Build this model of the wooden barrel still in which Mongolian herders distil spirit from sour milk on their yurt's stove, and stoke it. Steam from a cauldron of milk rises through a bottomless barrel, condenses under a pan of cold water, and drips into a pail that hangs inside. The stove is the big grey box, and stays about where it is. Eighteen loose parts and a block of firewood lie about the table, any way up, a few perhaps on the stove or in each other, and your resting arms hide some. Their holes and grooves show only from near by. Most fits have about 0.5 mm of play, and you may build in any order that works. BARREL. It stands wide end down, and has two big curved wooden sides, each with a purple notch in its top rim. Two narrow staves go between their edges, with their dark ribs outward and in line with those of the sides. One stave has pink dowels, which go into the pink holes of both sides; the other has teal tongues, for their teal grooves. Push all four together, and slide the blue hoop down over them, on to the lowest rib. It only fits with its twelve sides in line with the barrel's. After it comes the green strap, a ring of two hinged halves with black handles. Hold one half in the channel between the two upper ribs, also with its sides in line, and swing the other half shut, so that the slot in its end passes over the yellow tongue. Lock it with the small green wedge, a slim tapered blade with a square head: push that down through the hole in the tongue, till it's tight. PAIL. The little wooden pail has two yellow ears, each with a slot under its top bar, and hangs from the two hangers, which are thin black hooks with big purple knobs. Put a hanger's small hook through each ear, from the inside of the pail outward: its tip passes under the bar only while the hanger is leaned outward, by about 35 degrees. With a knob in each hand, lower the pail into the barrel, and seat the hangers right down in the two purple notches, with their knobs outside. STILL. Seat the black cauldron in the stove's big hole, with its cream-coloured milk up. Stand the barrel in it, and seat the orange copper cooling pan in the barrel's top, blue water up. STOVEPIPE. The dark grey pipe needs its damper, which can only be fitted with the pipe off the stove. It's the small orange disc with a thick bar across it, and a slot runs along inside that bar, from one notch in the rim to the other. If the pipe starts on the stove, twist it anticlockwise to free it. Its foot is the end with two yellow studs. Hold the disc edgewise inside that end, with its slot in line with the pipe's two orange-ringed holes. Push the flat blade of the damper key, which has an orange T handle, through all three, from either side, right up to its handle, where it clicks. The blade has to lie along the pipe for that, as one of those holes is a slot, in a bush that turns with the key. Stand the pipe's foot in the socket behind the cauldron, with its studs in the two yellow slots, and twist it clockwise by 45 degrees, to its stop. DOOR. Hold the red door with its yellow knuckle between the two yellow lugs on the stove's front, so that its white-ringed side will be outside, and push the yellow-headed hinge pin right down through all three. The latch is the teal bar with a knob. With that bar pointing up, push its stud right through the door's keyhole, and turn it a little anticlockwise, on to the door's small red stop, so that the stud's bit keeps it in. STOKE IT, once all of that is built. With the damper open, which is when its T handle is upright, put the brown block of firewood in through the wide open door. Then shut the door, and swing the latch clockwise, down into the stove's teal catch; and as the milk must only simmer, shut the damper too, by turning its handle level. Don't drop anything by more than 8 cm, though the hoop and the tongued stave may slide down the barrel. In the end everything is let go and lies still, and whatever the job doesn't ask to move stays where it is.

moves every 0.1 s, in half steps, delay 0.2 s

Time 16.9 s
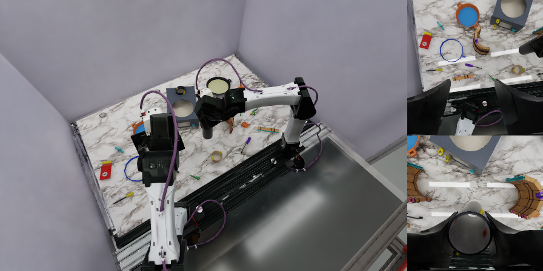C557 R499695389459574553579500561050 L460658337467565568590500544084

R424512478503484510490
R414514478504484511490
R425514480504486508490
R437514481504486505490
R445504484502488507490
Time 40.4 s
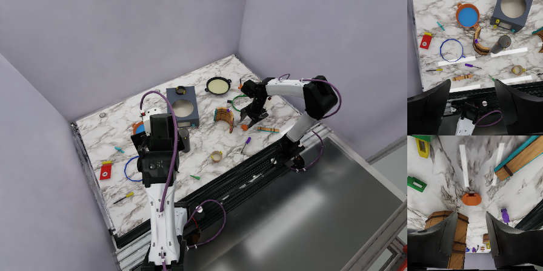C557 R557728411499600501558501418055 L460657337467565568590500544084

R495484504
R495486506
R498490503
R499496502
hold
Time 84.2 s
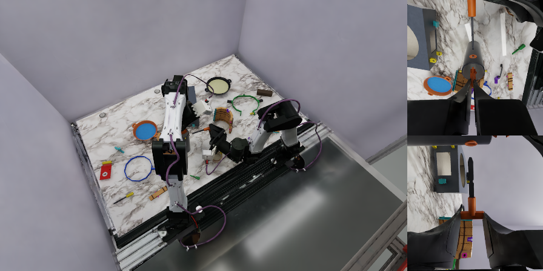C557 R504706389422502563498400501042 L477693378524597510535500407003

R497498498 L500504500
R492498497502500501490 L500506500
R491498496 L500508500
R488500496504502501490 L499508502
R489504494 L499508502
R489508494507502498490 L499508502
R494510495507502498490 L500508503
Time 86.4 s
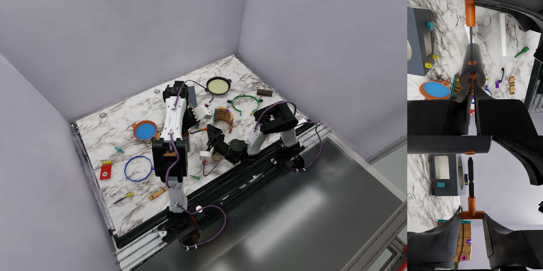C557 R501706388423499564499400498042 L477700378525597509535500406003

L499508504
L499508504
L499508504
L499508502
L499510502
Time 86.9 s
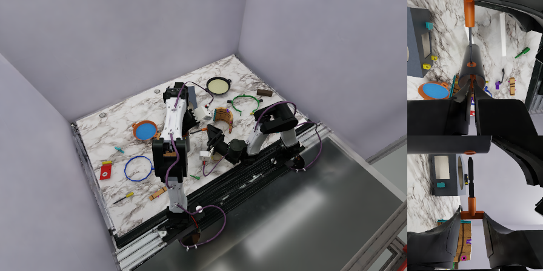C557 R501706388423499564499400498042 L477701378525597509535500406003

L499508502
L500504503
hold
hold
hold
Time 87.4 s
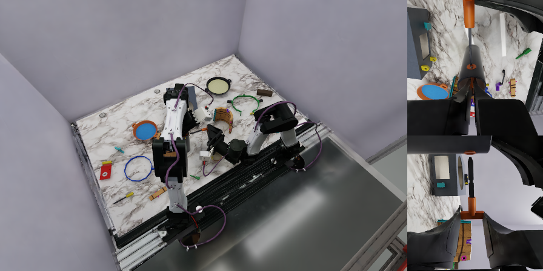C557 R501706388423499564499400498042 L477703378525597509535500406003

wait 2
R497502500 L499502502
R496504499
R494504501
R494504501502498501490
R494502501
R494500501
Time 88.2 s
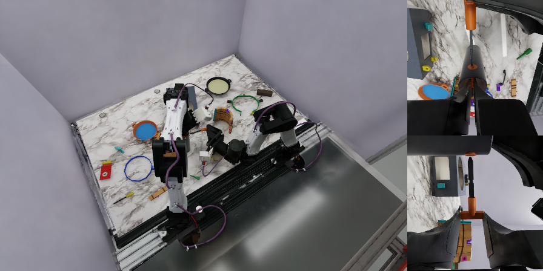C557 R501706388423500564499400498042 L477703378525596510535500406003

R494494501
R493492500
R493494500
R493494500
R493494500
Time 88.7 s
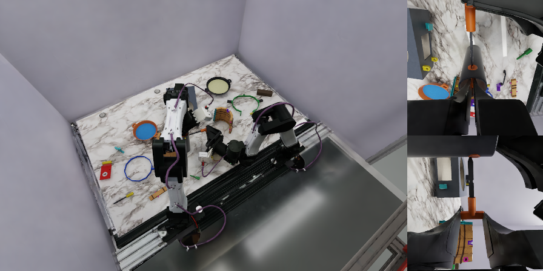C557 R500707387423500564498400498042 L477703378525596510535500406003

R493494500
R493494500
R491496498
R493496500
R494496498
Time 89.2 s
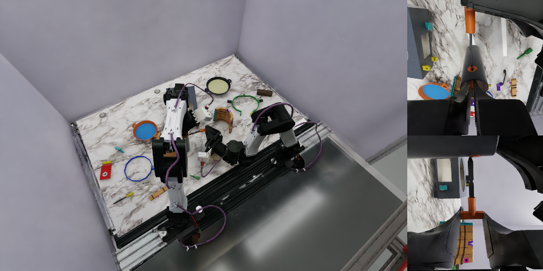C557 R499707387423500564499400498042 L476703378524597510535501406003

R494494498
R494494498
R494494498
R494496498
R496496499
R496496499
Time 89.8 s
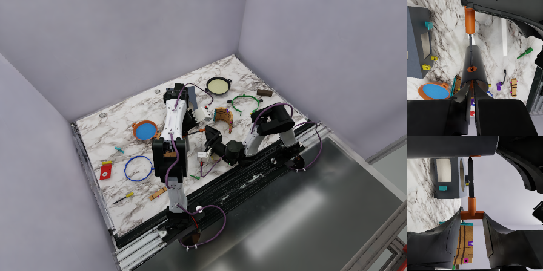C557 R499707387423499564499400498042 L476703378524597510535501406003

R496496499
R496496499
R496496499
R496496499
R497498498
R497498498
R497496498
R497498498
R497498498
R500498500
R503498500
R504498501
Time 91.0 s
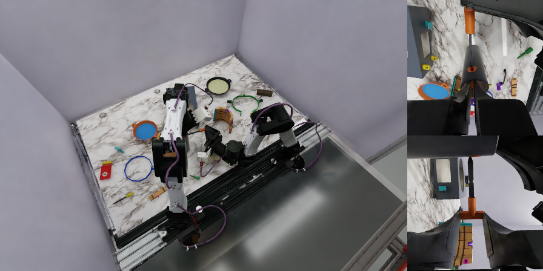C557 R499707387423499564499400497042 L476703378524597510535501406003

R509500502
R510502503
R518506509501506496490
R524506511501508496490 L494500501
R528506513501508496490 L494500501
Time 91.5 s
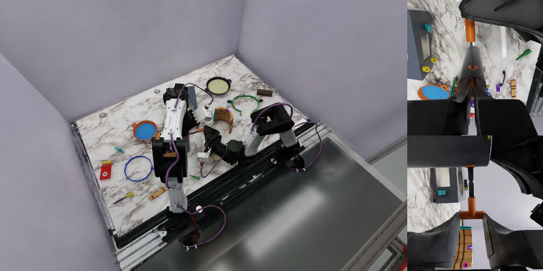C557 R497706386421497561501400497042 L477703378526596510535500406003

R528506513501508496490 L494500501
R528506513501508496490 L496500499
R528506513501508496490 L494500501
R526506512501508496490 L494500501
R523504512501508496490 L494500501
R519502512501508496490 L494500501
